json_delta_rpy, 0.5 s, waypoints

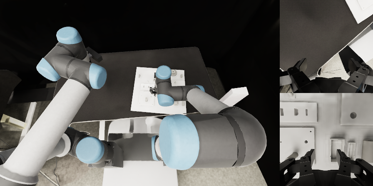R 350 -128 82, 8 -3 -100, -14 -99 2, 45. L 331 257 312, -2 3 -100, -67 -74 -1, 85. Camera -96 3 949, 47 0 -88, -4 -100 -2

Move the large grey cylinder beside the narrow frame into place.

{"right": {"position": {"x": -24.1, "y": -118.8, "z": -14.3}, "rotation": {"roll": 1.9, "pitch": 4.4, "yaw": 0.1}}}
